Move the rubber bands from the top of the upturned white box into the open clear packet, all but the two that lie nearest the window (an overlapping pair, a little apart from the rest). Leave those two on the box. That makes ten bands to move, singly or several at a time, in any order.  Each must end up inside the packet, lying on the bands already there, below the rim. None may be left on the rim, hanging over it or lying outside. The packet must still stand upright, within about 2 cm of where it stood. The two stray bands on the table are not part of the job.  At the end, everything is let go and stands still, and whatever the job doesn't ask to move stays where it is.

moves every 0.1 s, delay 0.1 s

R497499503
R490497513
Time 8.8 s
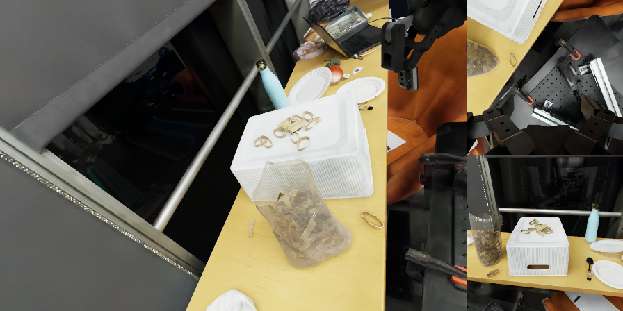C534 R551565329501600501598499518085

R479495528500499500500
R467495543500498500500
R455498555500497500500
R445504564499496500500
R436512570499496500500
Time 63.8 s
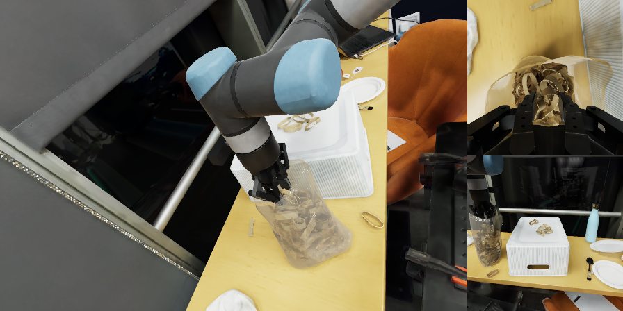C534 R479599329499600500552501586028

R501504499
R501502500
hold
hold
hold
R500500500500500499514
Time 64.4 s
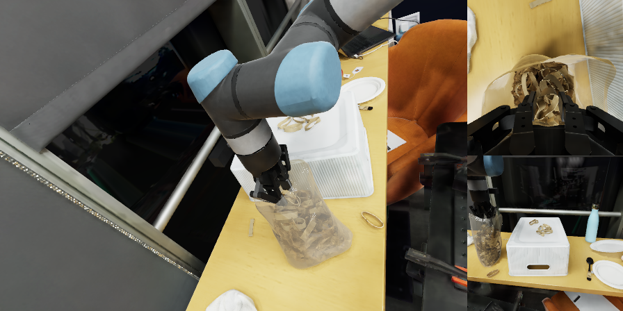C534 R479600329500600500552501586028

R500500500500500499507
R500496500500500500507
R499492500
R499476500
R500463500
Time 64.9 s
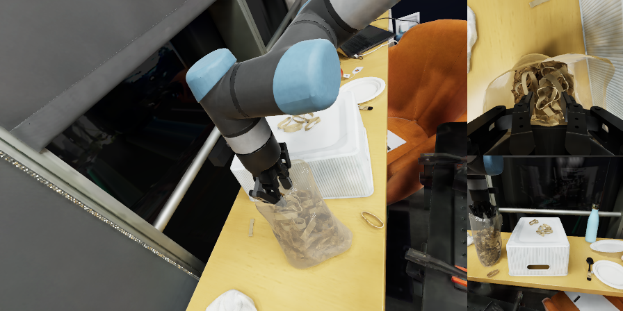C534 R479598329500600499552500586035

R499452500
R499452500
R502453508501509500500
R506454514501517500500
R512457527501524501533
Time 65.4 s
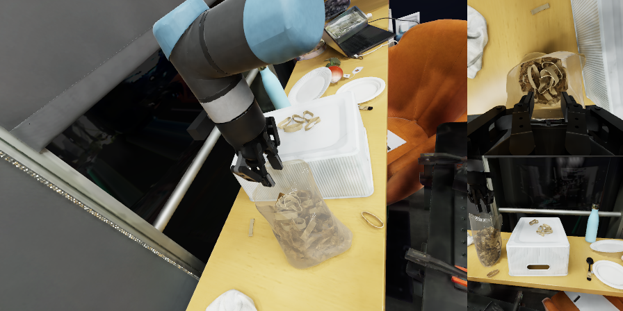C534 R480579331501600499559500581035

R515459534501523501533
R511473526501515501533
R504485511500506501521
R500495500500500501509
R500495500
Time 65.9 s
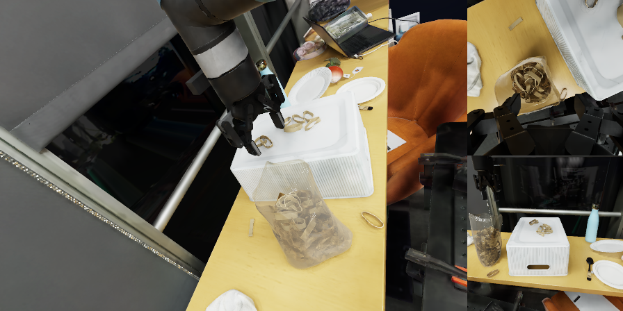C534 R484570339500600499574500567068

R500496500
R500496500
R500497500
R500498500
hold
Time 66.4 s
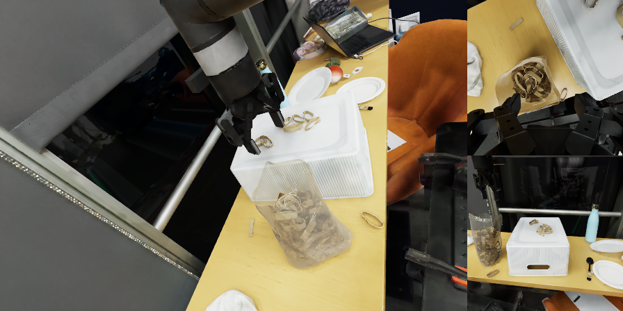C534 R484569339500600500574500567068

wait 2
R503510517500503500500
R514537558500508500500
R534571605500515500500
R530559582500512499500
R545566585500514499500
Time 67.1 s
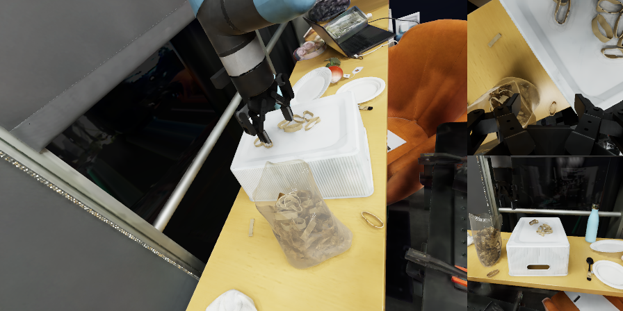C534 R492586367500600500583500556068

R553566580499513499500
R548559570499511500500
R531536538499506500500
R512516511
R510513508
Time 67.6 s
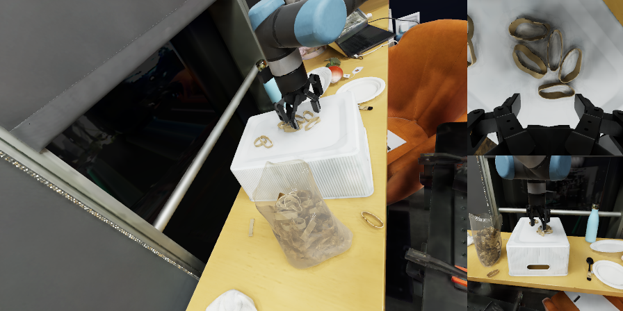C534 R508604390500600501589500545068

R501505498
R501505498
R501505498
R501504499
R500502500
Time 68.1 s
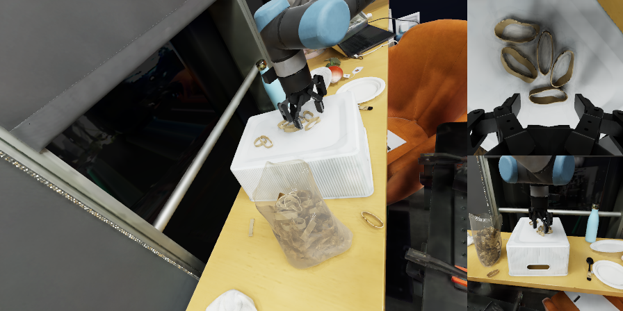C534 R508605390500600500589500545068

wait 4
R500501500
R500502500
R500503500
R500503500
R500503500
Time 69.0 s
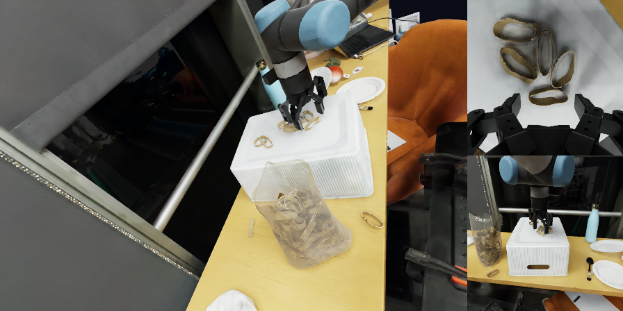C534 R508606390500600500589500545068

R500504500
R501504500
R501504500
R501503499
R500504499
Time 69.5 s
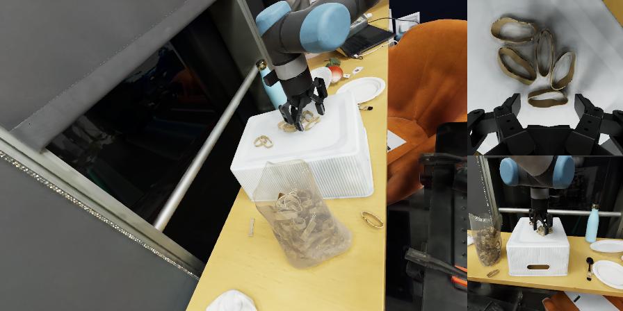C534 R508607390500600500589500545068

R500504499
R500503500
R500502500500501500467
R500501499500501500467
R500501499500500500467
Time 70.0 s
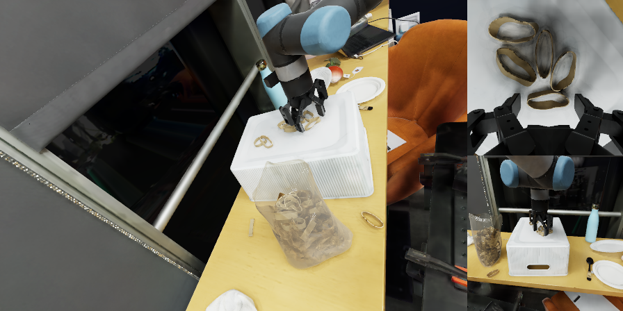C534 R508608390500600500590500544053

R501501499500500500482
R500500499500500500486
R500500499500500500486
R500500499500500500486
hold
R501489499
R501478499
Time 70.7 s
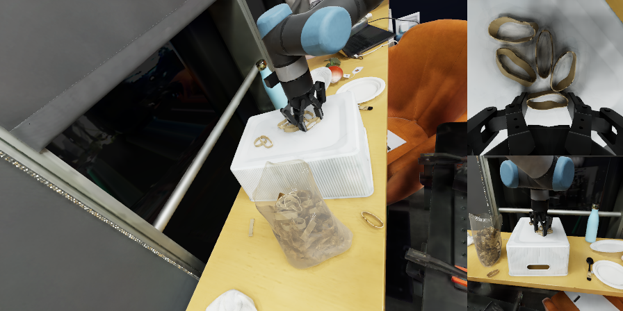C534 R508608390500600500590500545050

R493468488498494499490
R486465478496489499490
R477462463495482498490
R474459457495480498490
R471458452495478498490
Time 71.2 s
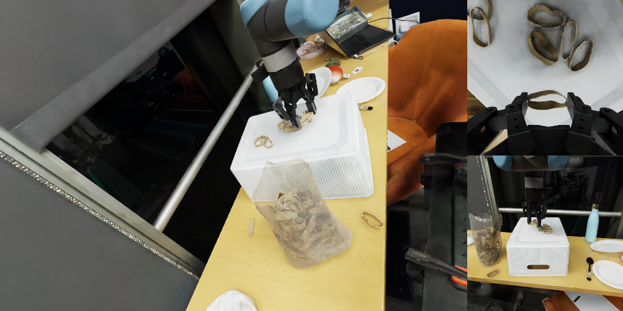C534 R502594378503600494580501560050

R471458453494479499490
R471459452494479499490
R471460452494479498490
R471460451494478498490
R471461451494478498490
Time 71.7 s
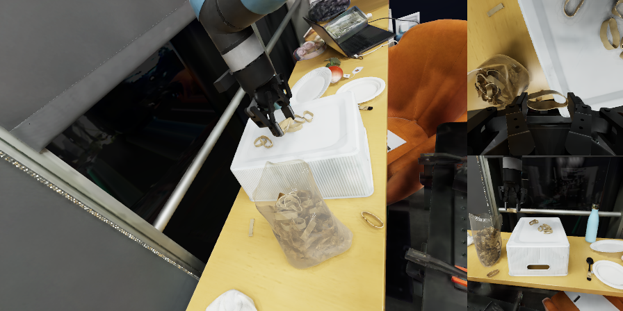C534 R491579359510599486559506581050

R471462451494478499490
R471463451494479498490
R471463451494479498490
R470464451494479498490
R481477469496486499490
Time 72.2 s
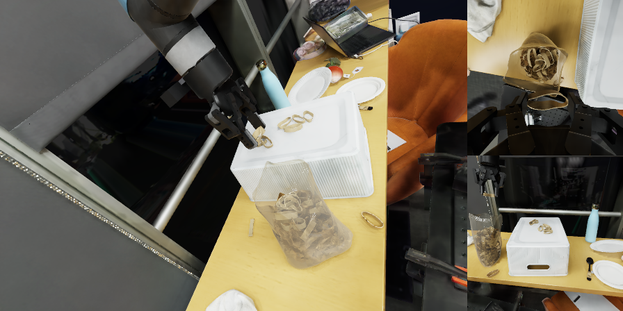C534 R477561334520596481526514596050

R491490486498494500490
hold
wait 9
R498511501
R493541501
R491577500
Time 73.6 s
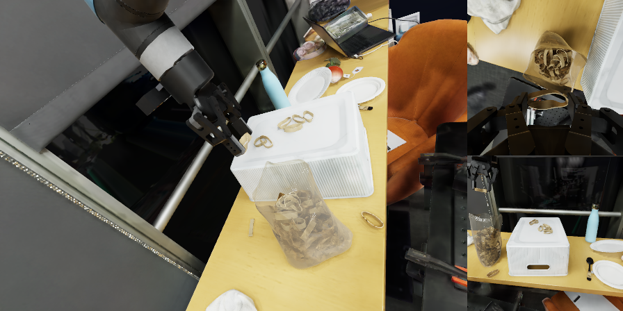C534 R474563331520596480521515597049

R494601496
R500600492
R504574491
R504538494
R502513497
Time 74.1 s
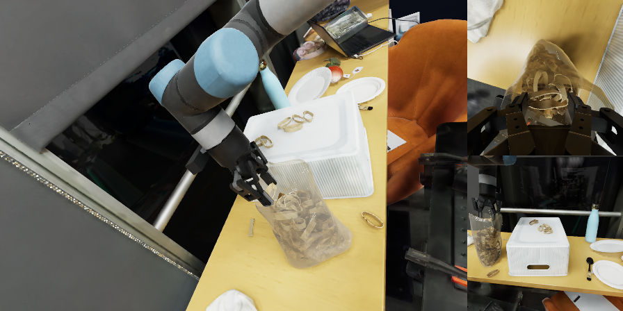C534 R473597329520596481521515597049

R501505499
R501505499
R501504499
R501504499
R501503499
R501502499
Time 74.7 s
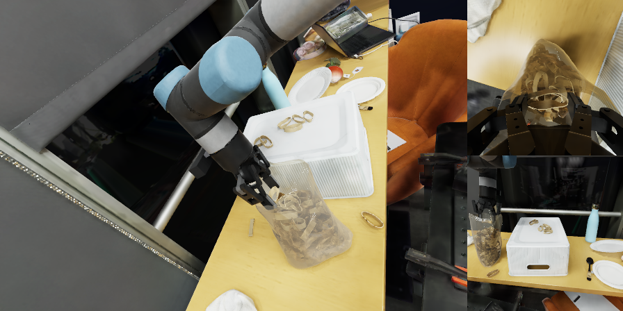C534 R473598329520596480521515597049

hold
hold
hold
R500500500500500500514
R500500500500500500507
R500496500500500500507
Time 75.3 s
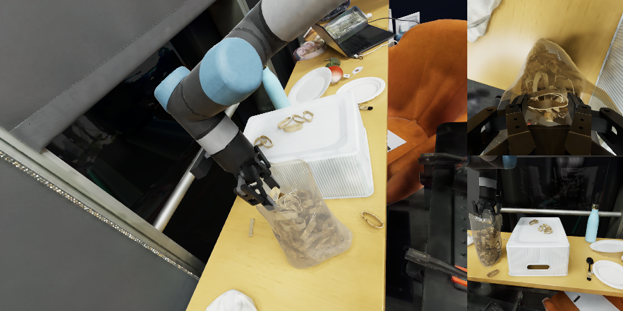C534 R474598328521596480521516597056

R500492500
R500479500
R499466501
R499456501
R498455501
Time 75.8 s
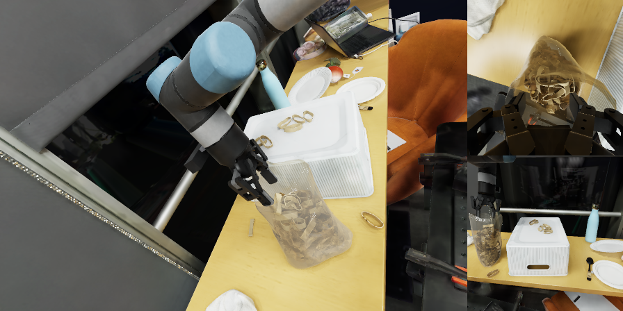C534 R474590328522595479521516596056

R502455508505495506500
R504455515509489511500
R511456528512485515512
R515458535511485515512
R512473527507490510512
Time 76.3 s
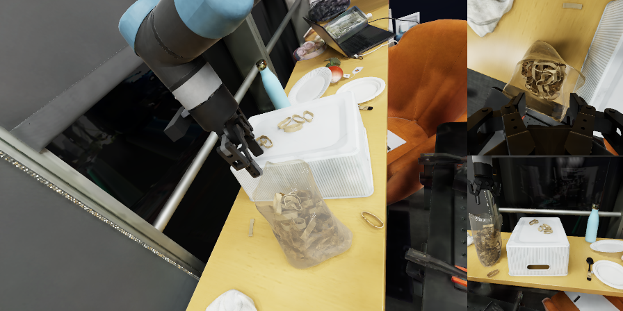C534 R477572336509599493504507600067

R506486512503496505500
R501496501
R501497501
R500496501
R500496501
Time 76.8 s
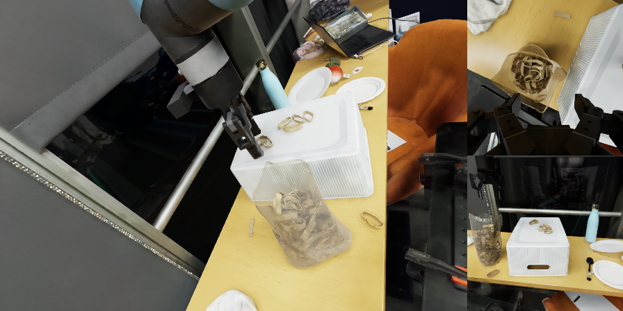C534 R478570339506600495500505600068

R500497501
R500498501
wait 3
R503507515
R512528554501498502500
R529556601502497503500
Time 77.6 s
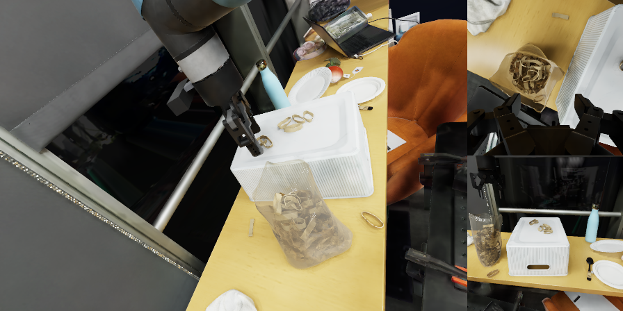C534 R479571345504600496500504600068

R551578633502496503500
R541556591
R551556584501498501500
R555554574501498501500
R559555575
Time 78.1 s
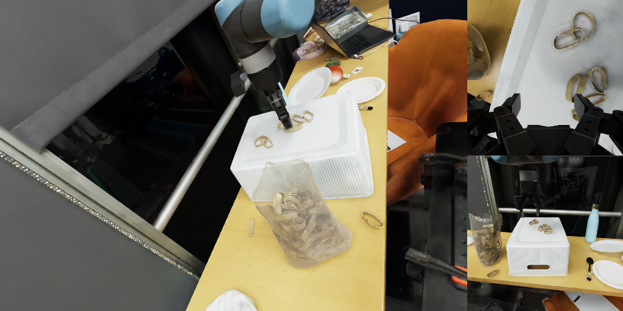C534 R500598392500600500496500600068

R530528534
R508511507
R501506498
R500505498
R500505498
R500504499
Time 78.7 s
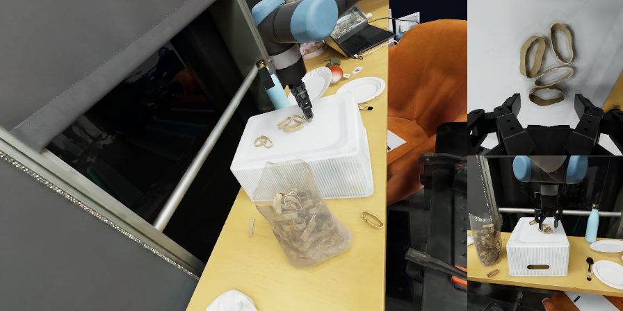C534 R508604401500600500495500600068

R500503499
R500502499
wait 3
R500502499
R500503499
R500503499501499500500
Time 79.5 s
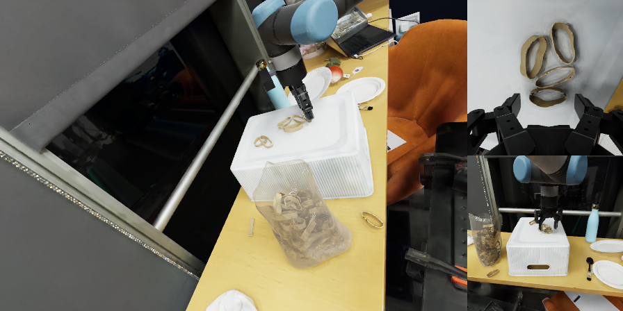C534 R508605400500600499495501600068

R499503500
R499503500
R500502500
R500502500
R500502500
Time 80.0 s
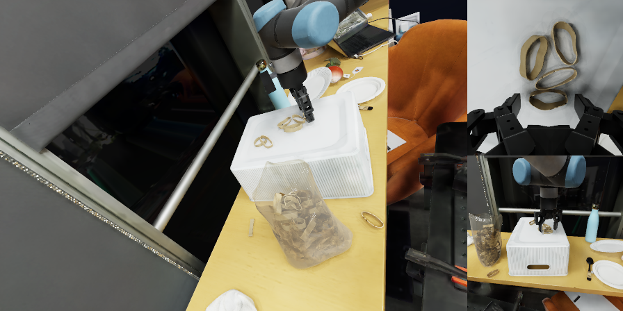C534 R508607400500600500494500600068

R500502500
R500502500
R500503500
R500502500
R500501500500500500467
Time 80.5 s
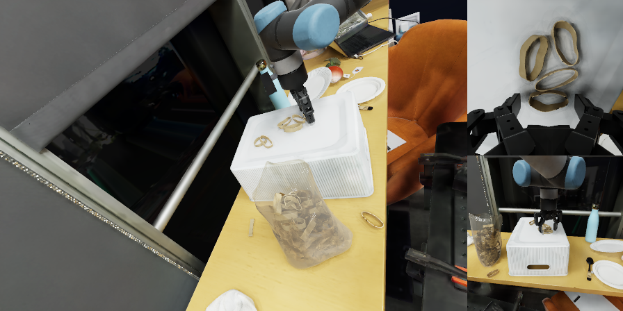C534 R508608400500600500494500600068

R500500500500500500467
R500500500500500500468
R500500500500500500483
R500500500500500500488
R500500500500500500488
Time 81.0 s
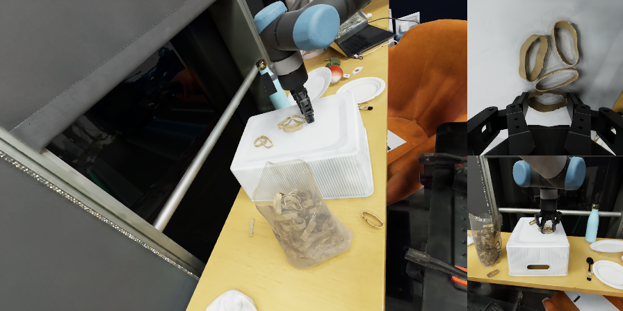C534 R508608400500600500494500600048

R500489500500500500488
R500478500
R495468488500503500490
R490466476500507500490
R484463462500510501490
R482461456501512501490
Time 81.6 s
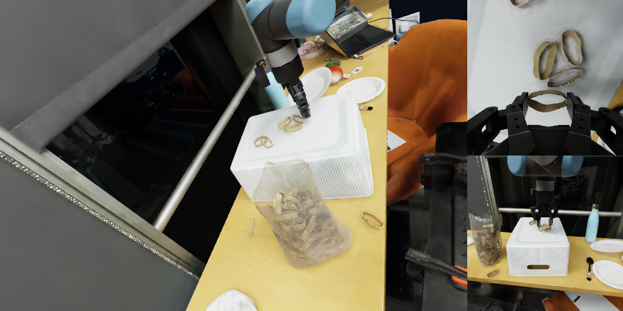C534 R505597393501600499501501600048

R480460451501512501490
R480461449501513500490
R480462449500512500490
R480461449501512500490
R480461450501512500490
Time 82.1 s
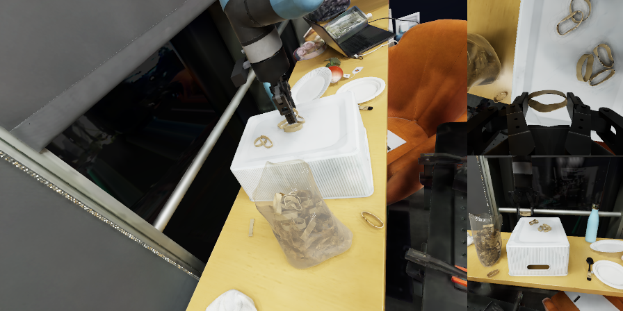C534 R496582370501600499520501598048

R480461450501513501490
R480461450501513501490
R480461449501512501490
R479461449501512500490
R479461449500512501490
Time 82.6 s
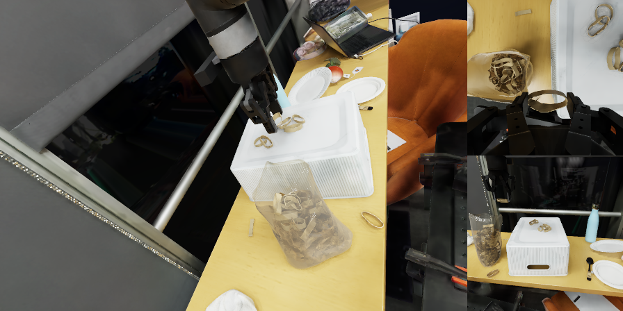C534 R488566347501600499538500592048

R479461449501513501490
R480461449501512501490
R487473467501508501490
R495486486500503501490
R501496500
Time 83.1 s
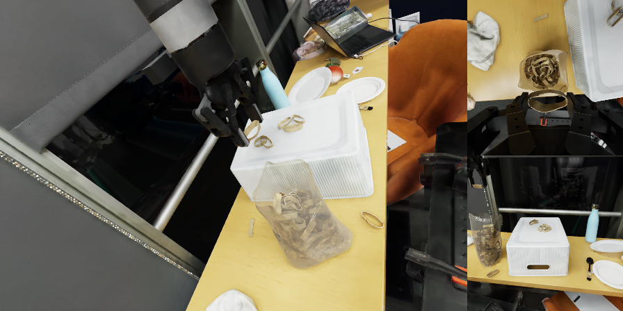C534 R481555330501600499552500586048

R501496501
R500496501
R500496501
R500497500
R500498500
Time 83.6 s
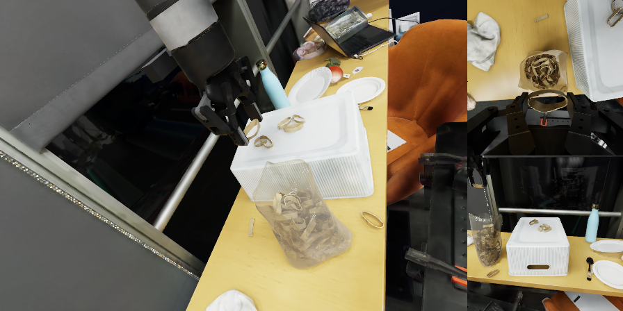C534 R481554330500600499551500586048

hold
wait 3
R498509501
R495535502
R492568501
R494594498
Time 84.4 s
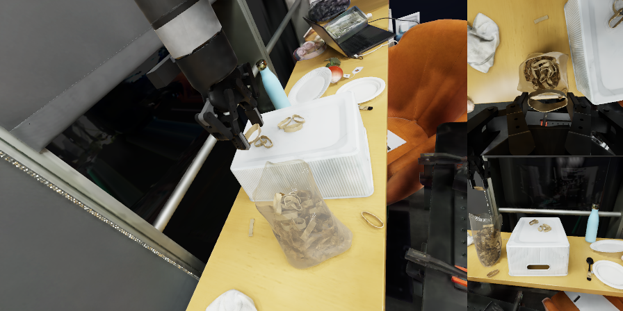C534 R479564330499600500551500586048

R499601493
R505590490
R506563490
R504532494
R502512497
